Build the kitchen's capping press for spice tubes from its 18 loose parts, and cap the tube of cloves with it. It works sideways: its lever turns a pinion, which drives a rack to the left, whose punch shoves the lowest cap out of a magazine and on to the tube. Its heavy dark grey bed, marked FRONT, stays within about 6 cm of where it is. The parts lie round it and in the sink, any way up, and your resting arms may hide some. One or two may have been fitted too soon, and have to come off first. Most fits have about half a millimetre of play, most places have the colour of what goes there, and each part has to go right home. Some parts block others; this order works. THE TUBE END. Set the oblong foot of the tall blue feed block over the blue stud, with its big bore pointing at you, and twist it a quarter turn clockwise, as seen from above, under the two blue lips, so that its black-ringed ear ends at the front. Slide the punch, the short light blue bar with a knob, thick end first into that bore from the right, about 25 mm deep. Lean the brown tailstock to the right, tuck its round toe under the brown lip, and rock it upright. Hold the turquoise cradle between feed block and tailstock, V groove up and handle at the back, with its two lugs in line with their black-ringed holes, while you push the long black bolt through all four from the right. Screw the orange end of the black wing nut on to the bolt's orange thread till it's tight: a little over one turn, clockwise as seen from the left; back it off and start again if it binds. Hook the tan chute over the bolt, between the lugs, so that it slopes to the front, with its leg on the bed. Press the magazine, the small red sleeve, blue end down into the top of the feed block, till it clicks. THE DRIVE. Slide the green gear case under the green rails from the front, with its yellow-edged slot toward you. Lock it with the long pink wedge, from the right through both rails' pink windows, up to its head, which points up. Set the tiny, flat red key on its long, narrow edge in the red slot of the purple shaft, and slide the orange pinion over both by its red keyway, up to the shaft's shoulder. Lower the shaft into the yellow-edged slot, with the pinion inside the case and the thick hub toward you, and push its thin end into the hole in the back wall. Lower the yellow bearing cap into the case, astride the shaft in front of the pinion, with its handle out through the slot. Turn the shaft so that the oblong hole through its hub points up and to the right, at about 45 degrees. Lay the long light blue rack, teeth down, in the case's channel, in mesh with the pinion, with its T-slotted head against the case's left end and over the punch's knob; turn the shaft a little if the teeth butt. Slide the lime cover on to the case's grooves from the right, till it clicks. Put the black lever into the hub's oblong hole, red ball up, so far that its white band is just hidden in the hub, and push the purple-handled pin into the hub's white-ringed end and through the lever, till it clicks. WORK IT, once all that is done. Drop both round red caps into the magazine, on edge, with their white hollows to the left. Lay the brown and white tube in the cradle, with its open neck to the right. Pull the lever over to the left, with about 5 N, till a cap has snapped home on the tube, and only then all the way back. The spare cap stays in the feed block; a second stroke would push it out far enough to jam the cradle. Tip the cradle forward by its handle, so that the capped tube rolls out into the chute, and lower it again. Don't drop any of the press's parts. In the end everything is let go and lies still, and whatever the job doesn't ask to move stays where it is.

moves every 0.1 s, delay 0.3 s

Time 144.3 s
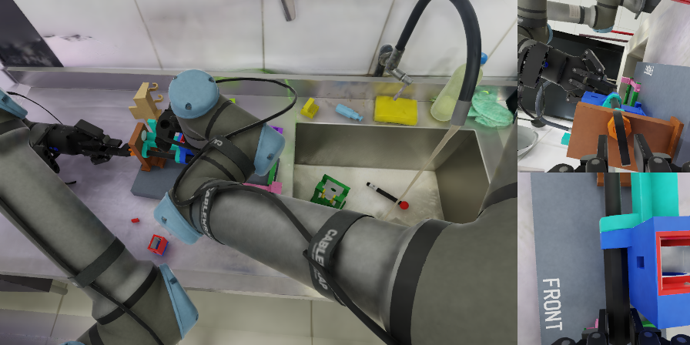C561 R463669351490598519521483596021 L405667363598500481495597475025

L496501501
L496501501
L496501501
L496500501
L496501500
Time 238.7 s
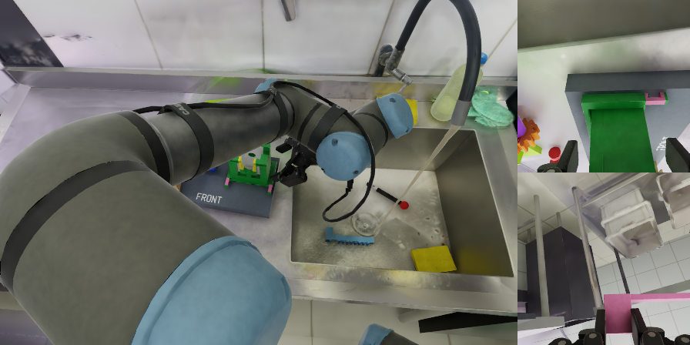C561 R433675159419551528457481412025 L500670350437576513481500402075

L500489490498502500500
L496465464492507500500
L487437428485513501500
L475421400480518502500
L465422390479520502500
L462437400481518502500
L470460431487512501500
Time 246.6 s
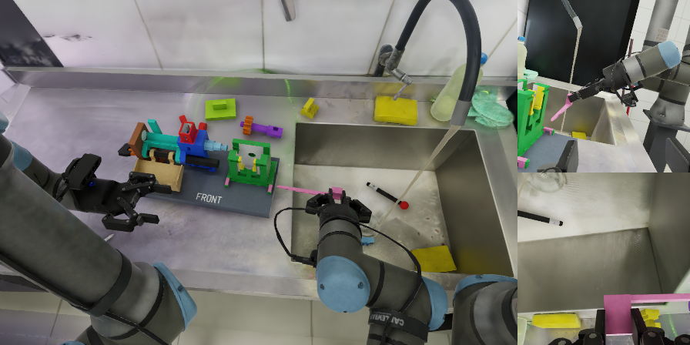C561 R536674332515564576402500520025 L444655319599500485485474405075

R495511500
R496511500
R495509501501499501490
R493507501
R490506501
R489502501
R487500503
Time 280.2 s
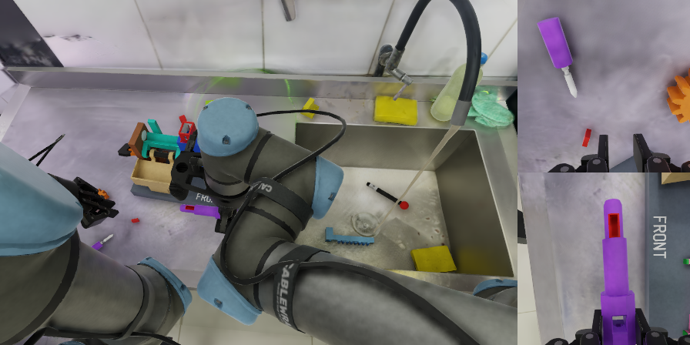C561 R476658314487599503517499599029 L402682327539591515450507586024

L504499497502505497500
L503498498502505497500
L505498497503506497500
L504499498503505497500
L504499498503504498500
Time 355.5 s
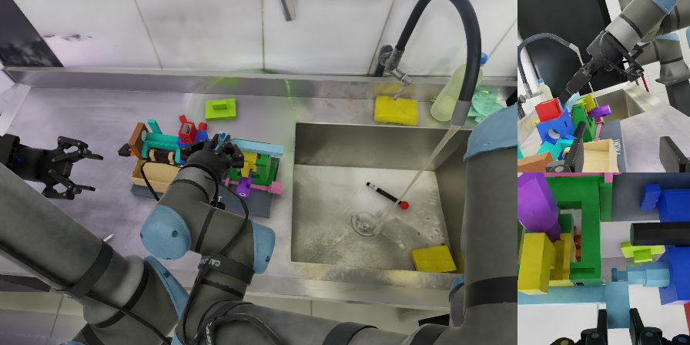C561 R472650357514550586401499517022 L404652337599502484484527405067

R499502500
R499503500
R498504500
R499505500
R501505499
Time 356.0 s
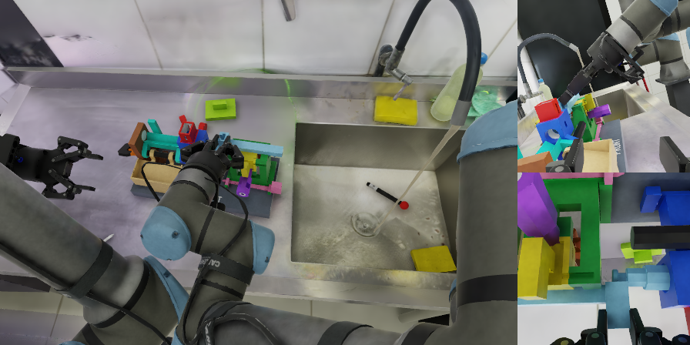C561 R472651357515549586401499517022 L404652337599502484484527405067

R501505499
R502504499
R502501500
R502501500
R502501500
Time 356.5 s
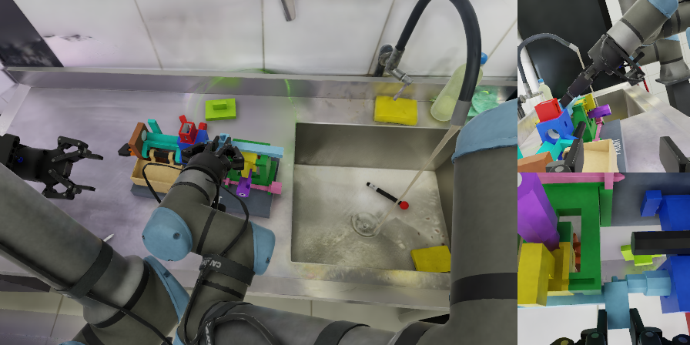C561 R472652357514549586401499517022 L404652337599502484484527405067

R501502500
R501503500
R501503500
R501502500
R501503500
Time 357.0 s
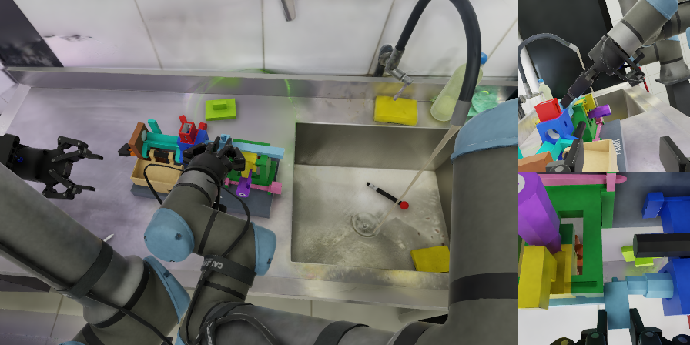C561 R472653357514549586401499517022 L404652337599502484484527405067

R501503500
R501503500
R501502500
hold
hold
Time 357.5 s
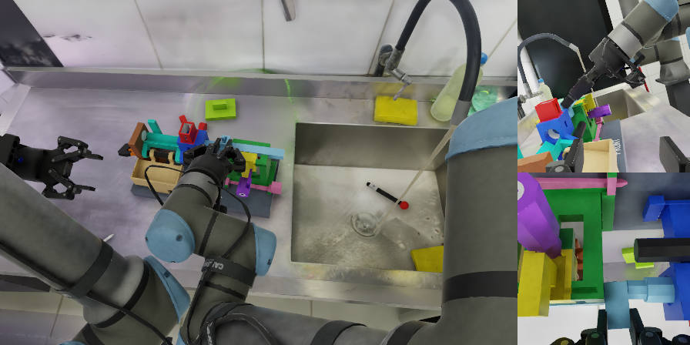C561 R472654357514549586401499517022 L404652337599502484484527405067

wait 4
R501501500500500500514
R501501500500500500512
R501501500500500499512
hold
hold
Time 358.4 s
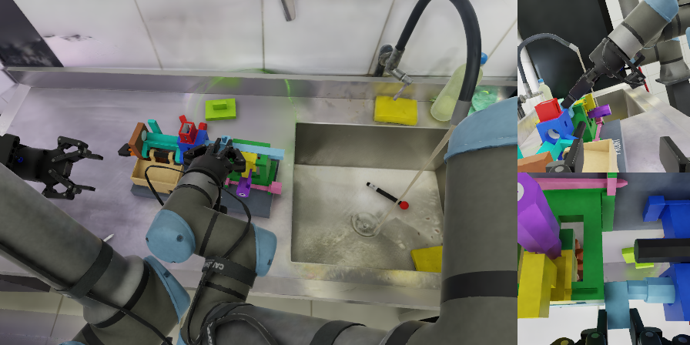C561 R473654357514549586401499517030 L404652337599502484484527405067

hold
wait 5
R499498496
R498496492
R498494489
R499495492
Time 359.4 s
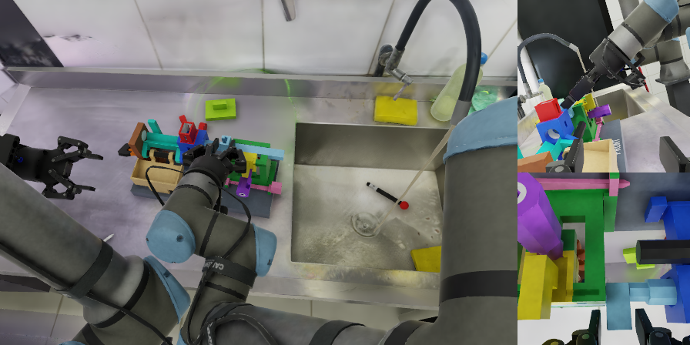C561 R473655357515549586401500517034 L404652337599502484484527405067

R502494492
R505493490
R507490487
R506492488
R505494493
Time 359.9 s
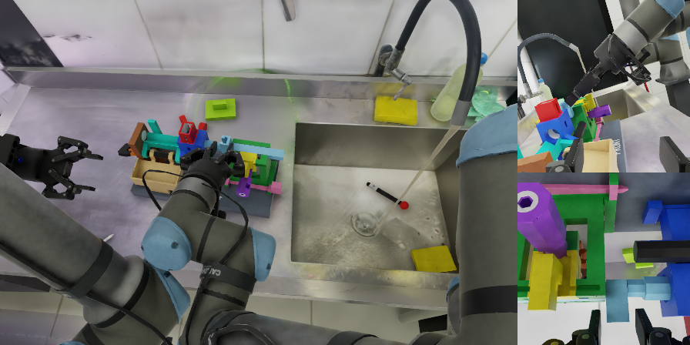C561 R473652352515549586401500517034 L404652337599502484484527405067

R504498497
R504498500
R504499500
R504498500
R504499499
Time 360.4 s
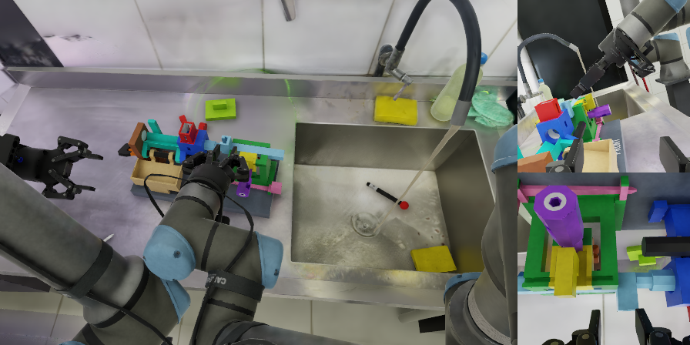C561 R475650349515549586401500517034 L404652337599502484484527405067

R504498500
R504499500
R503498500
R503499499
R504498500
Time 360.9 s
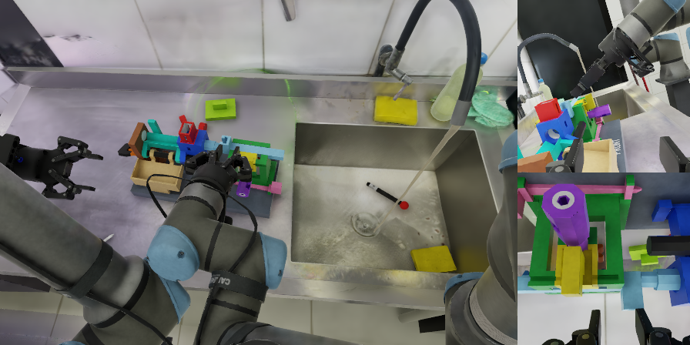C561 R476650349515549586401500517034 L404652337599502484484527405067

R504499500
R504499500
R503499499
R502499500
hold
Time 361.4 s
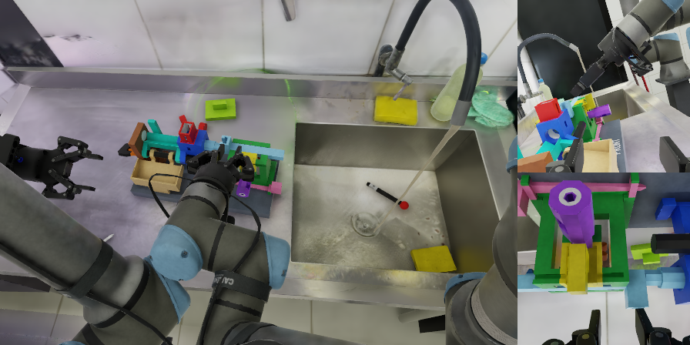C561 R477650349515549586401500517034 L404652337599502484484527405067

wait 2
R497499503499501500500
R489496512494501500500
R478490525489500500500
R470483538483498500500
R467474547481497501500
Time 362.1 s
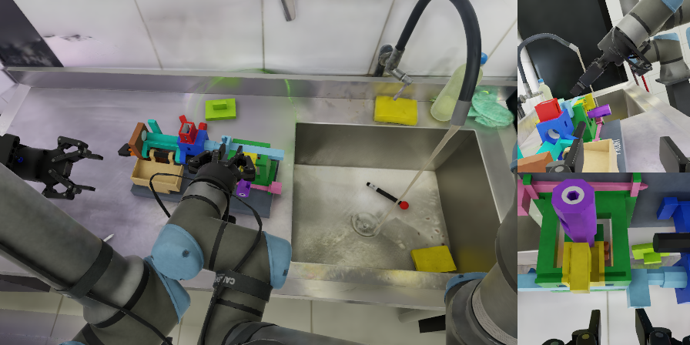C561 R476649350515551585402500518034 L404652337599502484484527405067

R468465552480495502500
R473458552482494504500
R480457548485493504500
R488461539489493504500
R494474525493495503500
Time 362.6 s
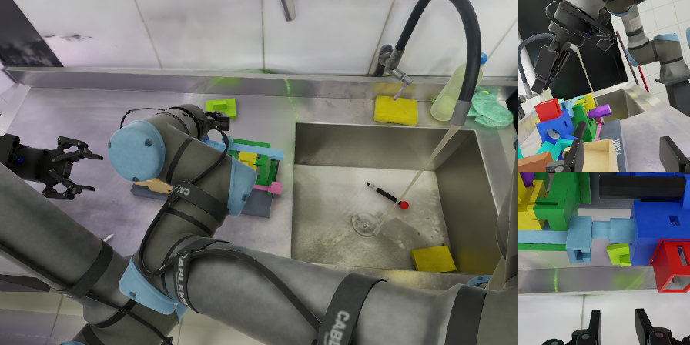C561 R463636371509573568401502512034 L404652337599502484484527405067

R498489511497498501500
R499499503
hold
hold
hold
